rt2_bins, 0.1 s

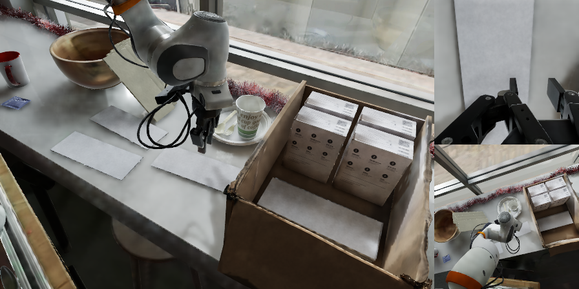R 531 -93 52, -5 0 -100, 92 39 -5, 40. Camera 134 -542 603, 52 53 -68, 73 -69 2

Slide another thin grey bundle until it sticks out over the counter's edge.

0 128 128 126 128 128 128 140
